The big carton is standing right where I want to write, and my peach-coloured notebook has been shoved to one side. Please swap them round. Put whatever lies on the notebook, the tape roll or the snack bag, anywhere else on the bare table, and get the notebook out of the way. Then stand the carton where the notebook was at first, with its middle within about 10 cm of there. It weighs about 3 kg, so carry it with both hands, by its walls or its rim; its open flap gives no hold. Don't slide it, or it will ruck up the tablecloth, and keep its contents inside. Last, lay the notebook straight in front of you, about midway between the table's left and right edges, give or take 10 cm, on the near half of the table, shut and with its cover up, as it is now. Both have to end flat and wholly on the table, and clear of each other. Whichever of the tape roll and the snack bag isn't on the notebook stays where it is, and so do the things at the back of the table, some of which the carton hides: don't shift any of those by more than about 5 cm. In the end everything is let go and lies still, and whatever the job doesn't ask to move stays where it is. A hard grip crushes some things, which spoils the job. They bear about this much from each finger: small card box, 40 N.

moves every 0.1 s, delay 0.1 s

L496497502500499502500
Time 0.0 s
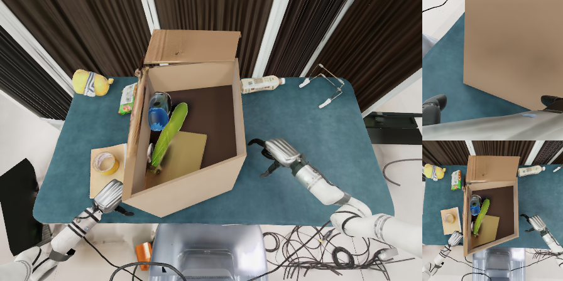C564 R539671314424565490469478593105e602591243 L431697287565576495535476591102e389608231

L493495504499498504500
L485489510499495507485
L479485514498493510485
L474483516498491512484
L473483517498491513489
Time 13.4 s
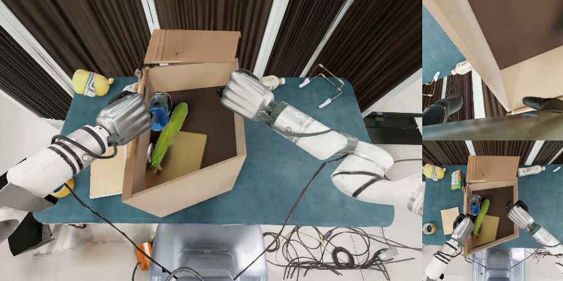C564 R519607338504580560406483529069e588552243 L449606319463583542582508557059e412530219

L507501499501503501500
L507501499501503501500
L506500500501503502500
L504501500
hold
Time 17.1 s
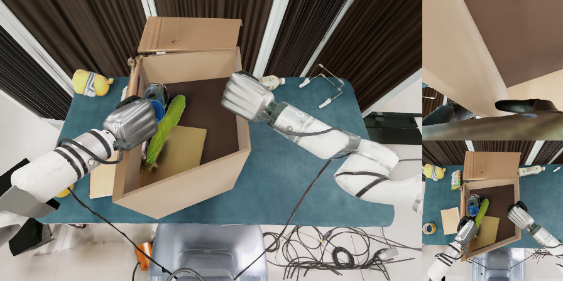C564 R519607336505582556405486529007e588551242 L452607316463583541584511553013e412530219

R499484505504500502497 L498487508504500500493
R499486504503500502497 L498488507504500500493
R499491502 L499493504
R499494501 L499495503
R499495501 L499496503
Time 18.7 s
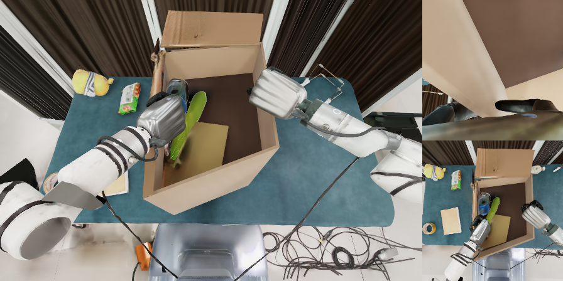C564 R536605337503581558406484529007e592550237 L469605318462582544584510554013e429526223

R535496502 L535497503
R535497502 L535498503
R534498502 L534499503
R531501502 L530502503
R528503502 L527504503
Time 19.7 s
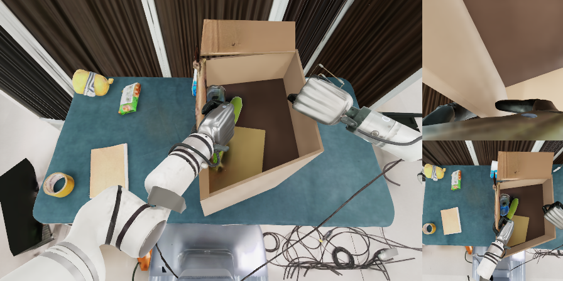C564 R561612337504581559405484528007e598556236 L494612317462582544584510553013e457527227

R501512501 L501512503
R500509502 L500509503
R500505502 L499506503
R500504502 L499505503
R500503502 L499504503
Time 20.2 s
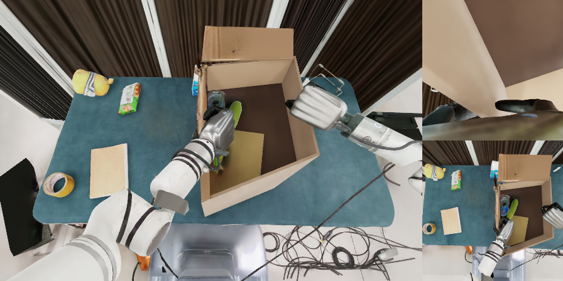C564 R562618337504581559405485528007e599559237 L495617317462581544584510553013e460530230

R499502502 L499503503
R499502502 L499503503
R500503502 L499504502
R500503501 L500504501
R500504500 L500504500
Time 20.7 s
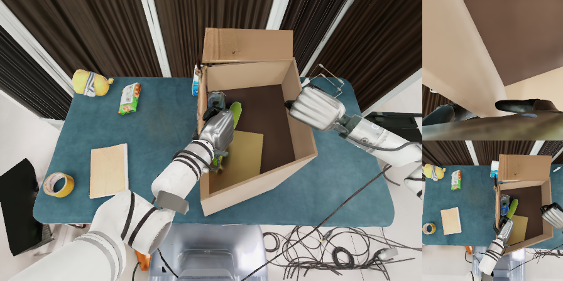C564 R562619337504580560405484528007e599560238 L494619319462581545584509554013e461531231

R500504500 L500504499
R500503500 L500504499
R500503499 L500504498
R500503499 L500504498
R500503499 L500504498
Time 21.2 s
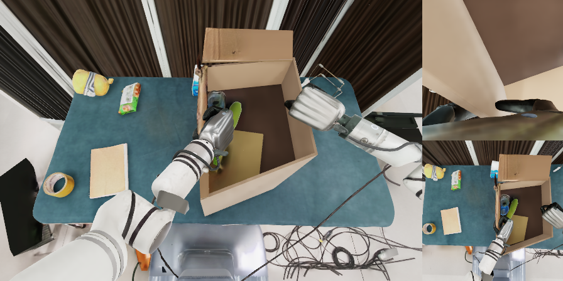C564 R562619338504580560405483528007e599561238 L494619319463581545584509554013e462531232

R500503499 L500503498
R500503499 L500503498
R500503499 L500504498
R500503499499501500540 L500503498499500500540
R499503499499501500540 L500503498499500500540
R500505499499501500536 L499503498499500501532
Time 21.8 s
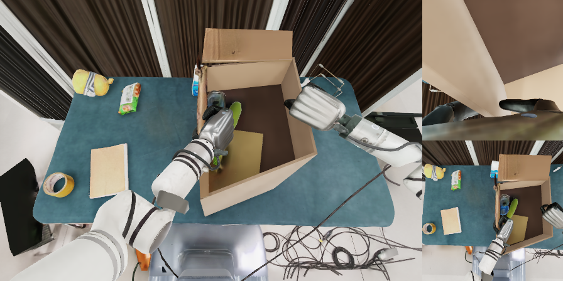C564 R562618338504579561406483528024e599561238 L495618319463581546584507554029e462531232

R501508499498501499519 L497506496498500501515
R501506499498501500510 L497505497498500501508
R501504499499500500505 L498503499
R500503500
R501502500
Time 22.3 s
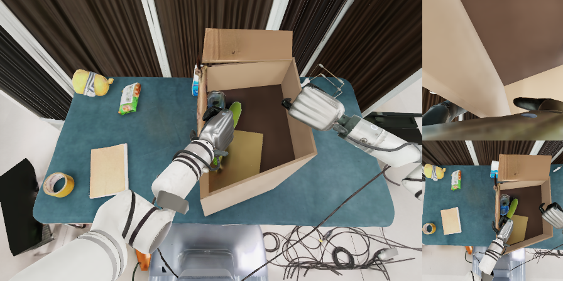C564 R562619338503580560406483529047e599561238 L495619319463581545584508554049e461531231

L499493500500500500507
L499484500500500500507
L495472502501498499508
L491467504501496498507
L493477503500497498505
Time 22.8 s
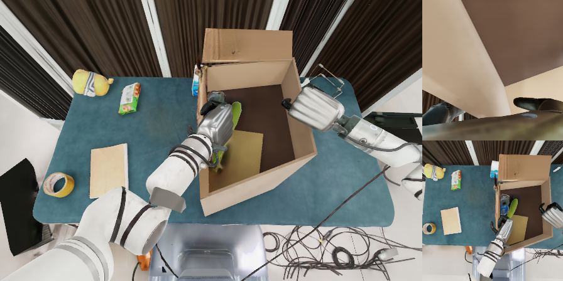C564 R562619338504580559406483529048e599561238 L493612319463582544583508556055e458528228

L485486505500494496496
L473490507501489494500
L467497509501487493500
L468504509500488493500
L468513508499488494500
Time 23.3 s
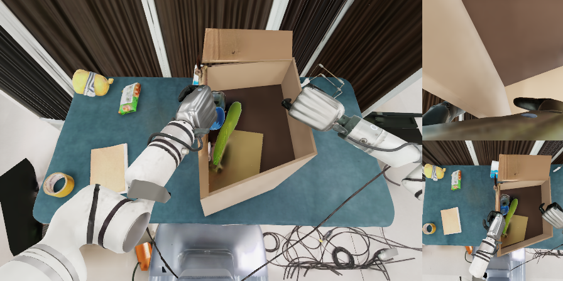C564 R562619338504580559406483529048e599561238 L482606322464585539574500568056e455526225

L469517506499489495500
L470522504498490496500
L471523505498490496500
L473525504498490497500
L475526503498491497500
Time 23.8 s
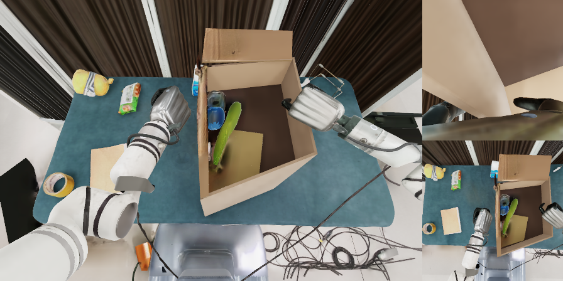C564 R562619338504580559406483529048e599561238 L467616326465589530559496581056e455530232

L475526502498491497500
L474526503498491497500
L475526503497491497500
L475525503498491496500
L475525503498491496500
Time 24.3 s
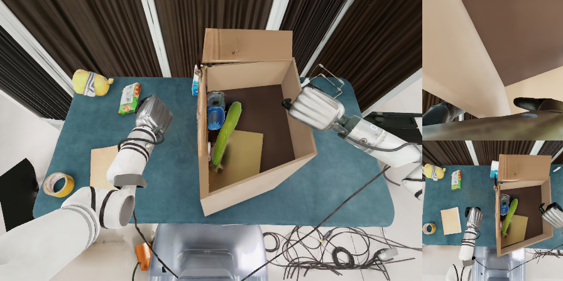C564 R562619338504580559406483529048e599561238 L454629327467592521545496589056e456536242

L474526503498491497500
L475526503498491497500
L474527503498491497500
L474526503498491497500
L475526502498491496500
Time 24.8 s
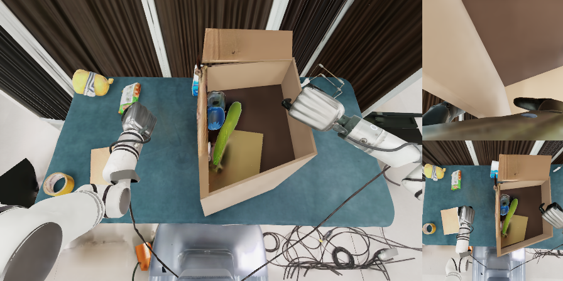C564 R562619338504580559406483529048e599561238 L441642329470595512530497595056e454545251

L475526502498492496500
L474526503498492497500
L475526503498492497500
L476527501499492496500
L475527500499493496500
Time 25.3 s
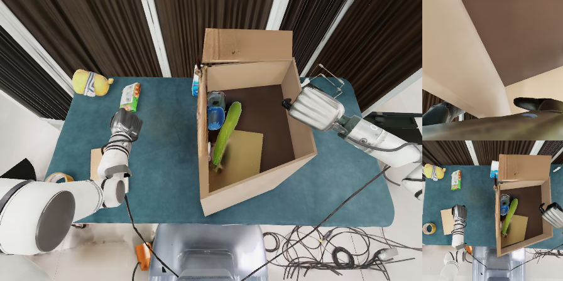C564 R562619338504580559406483529048e599561238 L428655331475597505515498599056e449555259

L474527501500494496500
L475526502501494496500
L475527501500494496500
L476527502501495496500
L475527501501496496500
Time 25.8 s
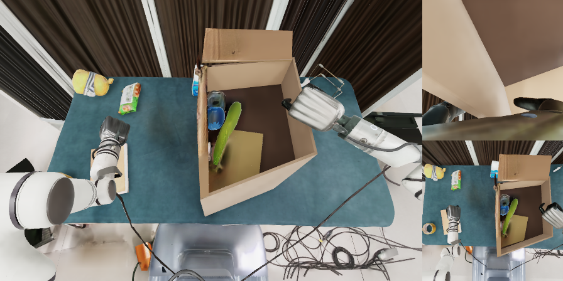C564 R562619338504580559406483529048e599561238 L416669332482598504504497600056e440567264

L475528499502496496500
L474526500503496497500
L475527499503497496500
L476527500504498496500
L475528499504498496500
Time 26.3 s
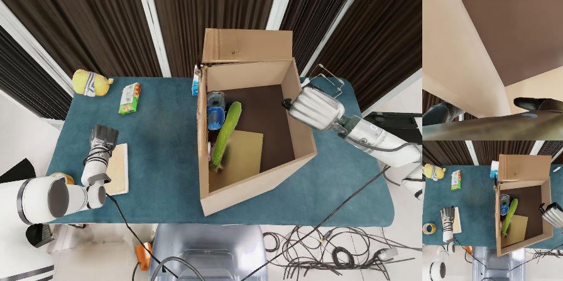C564 R562619338504580559406483529048e599561238 L403682333489599508497491600056e429581265

L476528499504497496500
L476526499503497497500
L481523499503498497500
L485518498502499497500
L489516498
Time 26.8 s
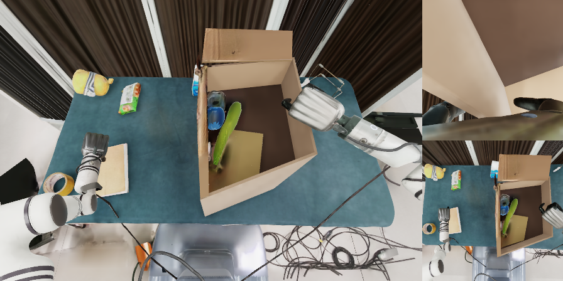C564 R562619338504580559406483529048e599561238 L391694334496599515492485598056e420597262

L492514499501499499500
L495513499
L496511499
L496508499501500499500
L496507499
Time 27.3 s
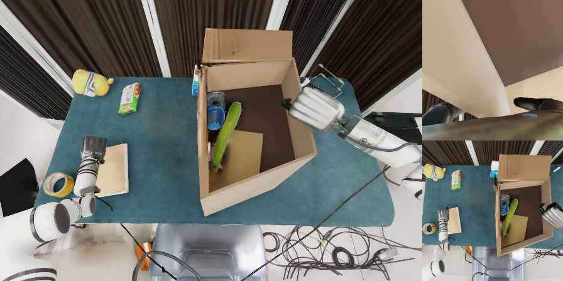C564 R562619338504580559406483529048e599561238 L388700334497599517490483598056e418605259

L498505499
L499504500
L499506499
L499507499
L500506499
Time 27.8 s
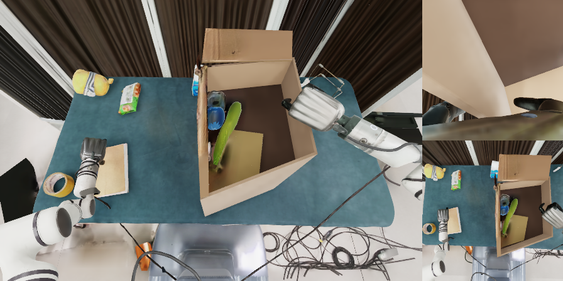C564 R562619338504580559406483529048e599561238 L387702334498598518490482598056e417608257

L500503499
hold
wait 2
L500503500
L500506500
L500507499
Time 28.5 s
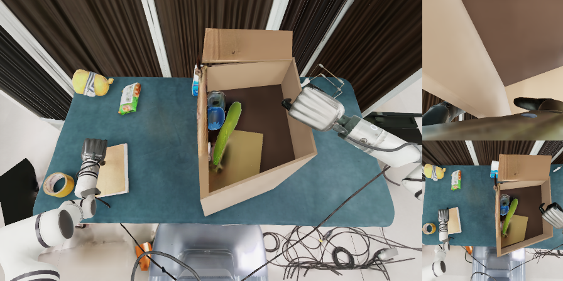C564 R562619338504580559406483529048e599561238 L387704334498598518490482598056e417610256

L500505499
L500504499
L500505500
L500507499
L500500500
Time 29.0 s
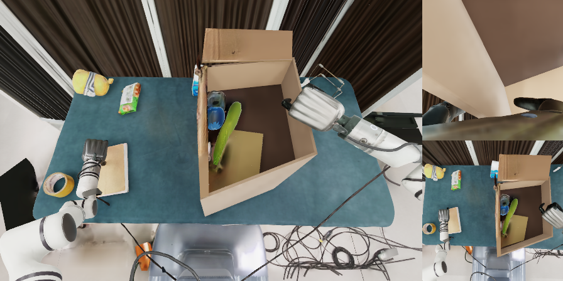C564 R562619338504580559406483529048e599561238 L386705334497598518490481598056e417613255

L500500500500500500500
hold
hold
hold
hold
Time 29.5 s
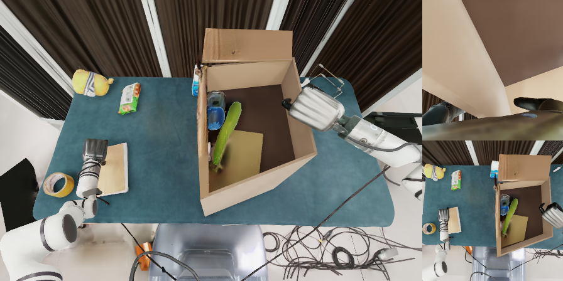C564 R562619338504580559406483529048e599561238 L386705334497598519490481598056e417613255

L502502498
L503503497499500499500
L511503496
L518504495498501498500
L525504495499502497500
L527504495499502497500
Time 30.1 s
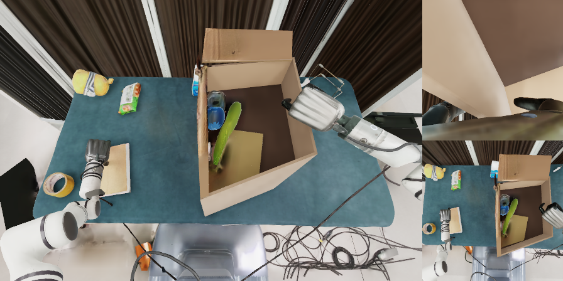C564 R562619338504580559406483529048e599561238 L390705334498598519491481598056e418612256

L528504496498502497500
L528504496498502498500
L529504495499502498500
L529504495499502497500
L529504495499503497500
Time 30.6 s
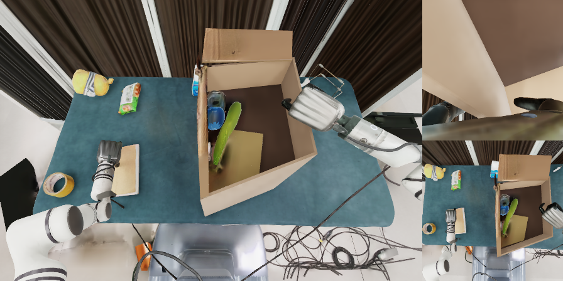C564 R562619338504580559406483529048e599561238 L403705332502598519494482598056e422609259

L529504495499503497500
L529504495499502497500
L529504495498502498500
L529504495498502498500
L529504495499503497500
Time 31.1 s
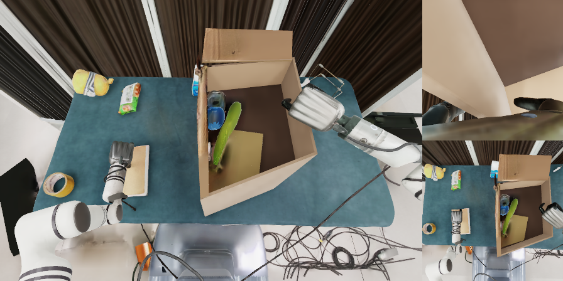C564 R562619338504580559406483529048e599561238 L415705331505598518496482598056e426608260

L529504495499503497500
L530504494498503498500
L530504494498502497500
L529504495499502497500
L528504494499502498500
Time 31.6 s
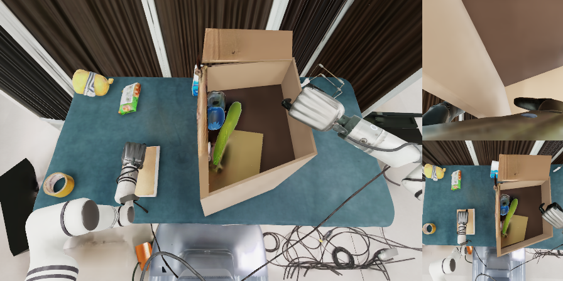C564 R562619338504580559406483529048e599561238 L428705330509598518499482598056e431607262

L529504494499503498500
L529504494498503497500
L529504494498503497500
L529504494498502498500
L529504493499502498500
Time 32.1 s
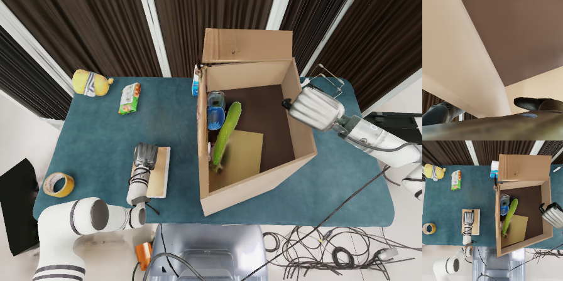C564 R562619338504580559406483529048e599561238 L440705329513598518503482598056e436607262

L530504493499503497500
L528504494498503497500
L529505494498503498500
L529505493498502498500
L529504493498502497500
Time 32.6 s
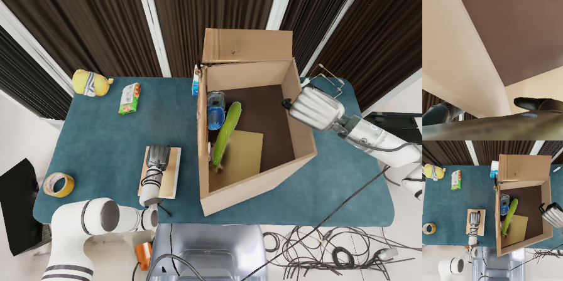C564 R562619338504580559406483529048e599561238 L453705328516597518505481598056e441608262

L529504493498503497500
L529505493498503498500
L529505493498503498500
L529505493498503498500
L528505493498503498500
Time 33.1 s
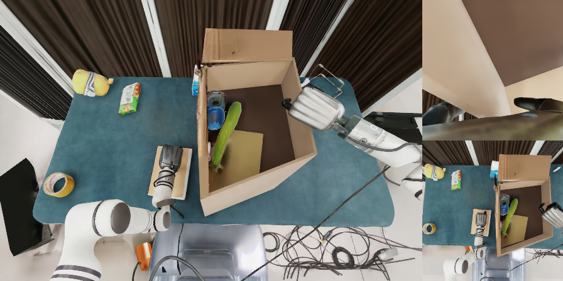C564 R562619338504580559406483529048e599561238 L466705327520597517508481598056e446608262

L524495493498502498500
L519485493498502498500
L509475499
L500469505
L499481503
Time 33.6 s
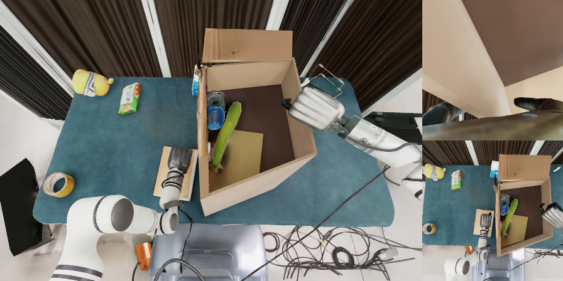C564 R562619338504580559406483529049e599561238 L475699324523596514511483598056e449604264

L500492503
hold
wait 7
L498492501501501501500
L496484502501502502500
L493466507503504504500
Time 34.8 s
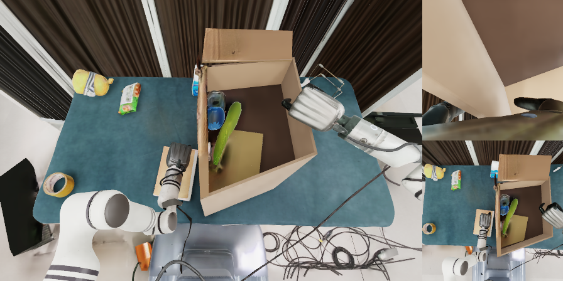C564 R562619338504580559406483529049e599561238 L474694324522596514512483598056e448597265

L490453509504506505500
L489445511506507505505
L488444510506507506505
L490444509505508506506
L492444508505508506506
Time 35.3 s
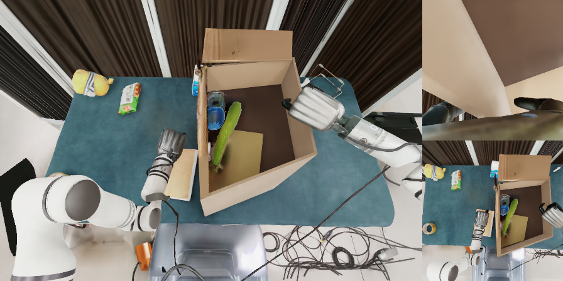C564 R562619338504580559406483529049e599561238 L469670328515597519525478594056e443577266

L494445506504508507507
L496445505504508508506
L500444504505509509505
L502445502504509509500
L505445500504509510500
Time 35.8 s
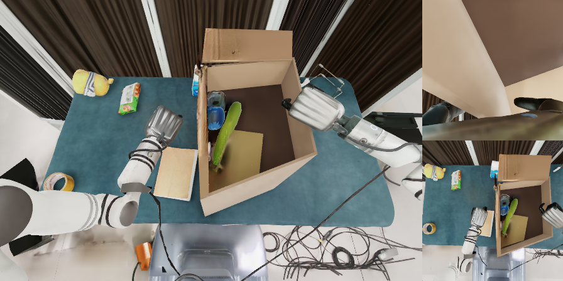C564 R562619338504580559406483529049e599561238 L467642330505597525542476587059e438552257

L506445499504509511500
L510448497504509511500
L511451496504509511500
L515460494503510511500
L516465494503510512500
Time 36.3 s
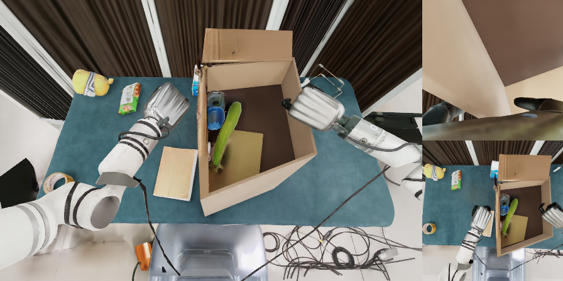C564 R562619338504580559406483529049e599561238 L472615329490594533561480577059e437533241

L519474493502509513500
L522480492502509513500
L525491489501510513500
L523497490501509512500
L517501492500506509500
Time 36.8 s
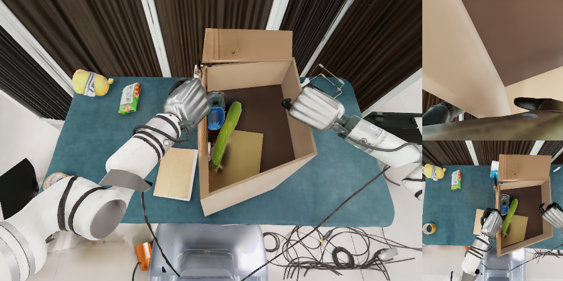C564 R562619338504580559406483529049e599561238 L483605324474588540577493564060e442527230

L513501495500504507500
L512502496500504507500
L511503495500504506500
L508502496500503505500
L506502498500502504500
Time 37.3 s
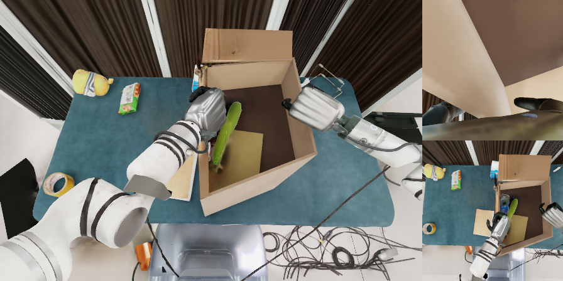C564 R562619338504580559406483529049e599561238 L490606321467584543582503557060e449526228

L505501498500501503500
L504502498500501503500
L505501499501502503500
L505501499500502503500
L504501499
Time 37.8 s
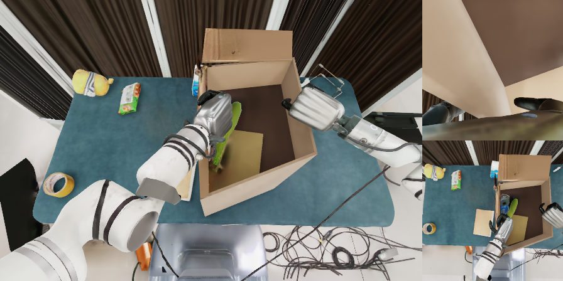C564 R562619338504580559406483529049e599561238 L493606320464582544584507554060e452526227

hold
hold
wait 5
R499500500 L500506500500500500496
L500513500
R499499501500500500496 L500522499500500501492
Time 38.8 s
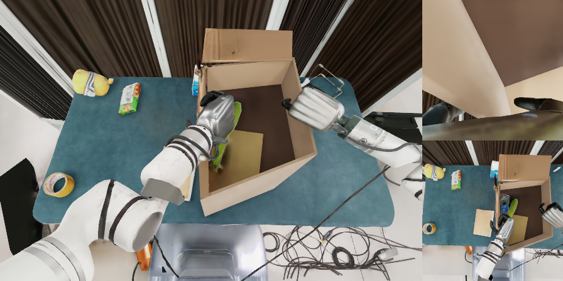C564 R562620338504580559406483529049e599561238 L494608320463582544584508554060e454527227

R499499501 L500527500500501501492
R499499501 L500525500500501500492
L499519500
R499499501500501500490 L501509500500500500480
R499499501500501500490 L501503499500500500480
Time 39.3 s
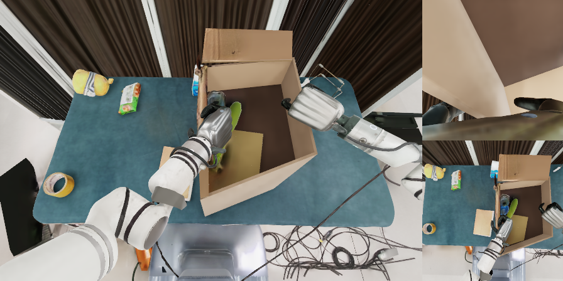C564 R562619338504580559406483529047e599561238 L494618320463582545584509554043e458531233

R499499500500500500480 L501500500500500500480
R500499500500500500480 L500500500500500500483
R500499500500500500482 L500500500500500500488
R500500500500500500486 L498500500500500500492
R500500500500500500490 L498501500500500500495
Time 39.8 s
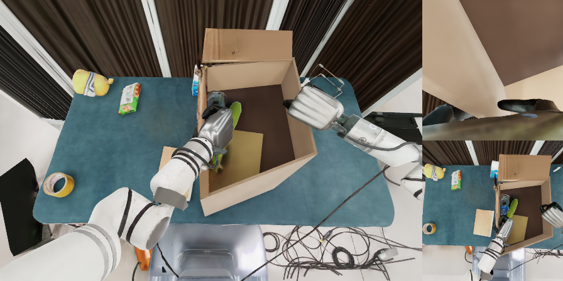C564 R562619338504580559406483530010e599561238 L494619320463581545584509553013e458531234

L499501500500500500495
hold
hold
R499497500 L499497500
R499493500 L499494500
R499485500 L499486500
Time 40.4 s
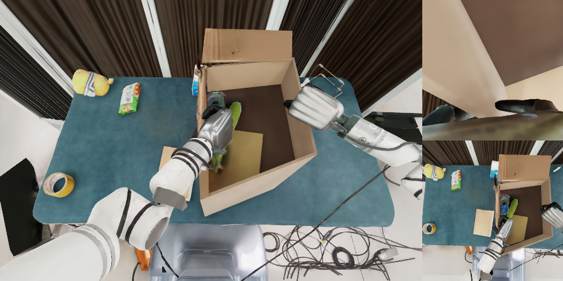C564 R561619338504581559406484529007e599560238 L494619319463582545584509553013e458531233

R500477501 L499478502
R501466504 L501467505503499499492
R502457506504501500497 L502459508504499498492
R503458507505501500497 L502459510504500498492
R503463506504501501497 L501464509504500498492
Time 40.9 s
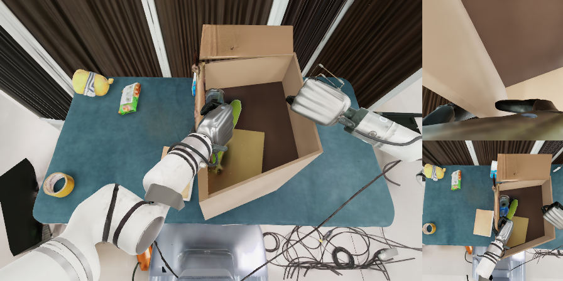C564 R561611337504582557405485529008e597554236 L493611317462582542584512553013e455527227

R502473504503501501497 L501473507504499499492
R503477505503501501497 L502478508504499499492
R503483505503501501497 L502483509504500498492
R502486505503501501497 L501485509504500498492
R502486505503501501497 L501486508504500498492
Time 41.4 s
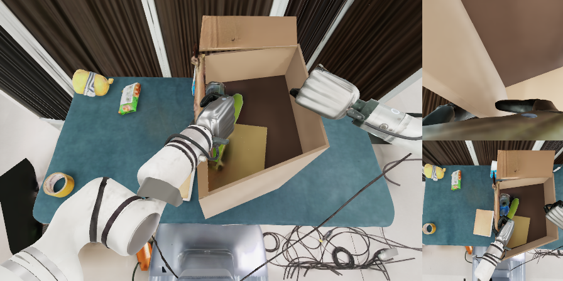C564 R561606337504582557405485529008e596551234 L493605317462583542584512553013e453525223

R502487505503501501497 L501486508504500499492
R502487505503501501497 L502486508504500499492
R503487505503501501497 L502486508504500499492
R502489504503501501497 L501488507504500499492
R501493503 L500492505503500499492
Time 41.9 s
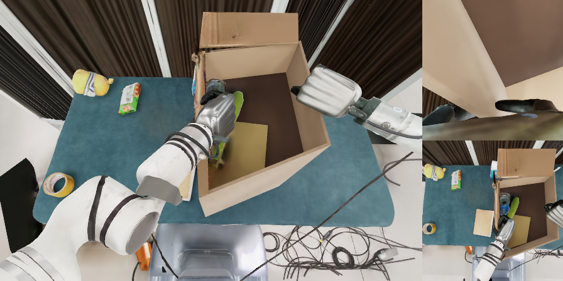C564 R561604337504581558405484529008e596551234 L494604318462582543584511553013e452525223

R501496502 L500494504
R501497501 L500495504
R501497501 L501495503
R501497501 L501495503
R497497502 L497495504
R493497503 L493495505
R484498506 L484496507
